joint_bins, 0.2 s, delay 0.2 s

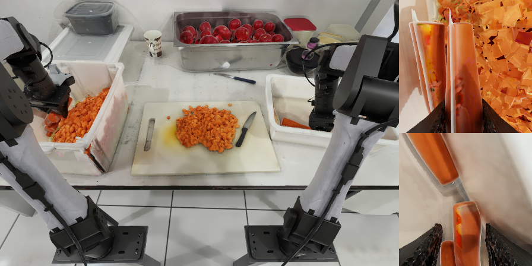R joints -21 126 96 -73 22 106, 317 -419 42, -33 -27 -90, -79 60 11, 48. L joints 26 109 92 -67 -5 29, 335 416 117, 5 13 -99, -4 -99 -13, 30. Camera -82 -2 562, 61 -1 -79, -1 -100 1

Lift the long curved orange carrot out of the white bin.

128 128 127 129 128 128 132 128 129 128 129 125 127 0
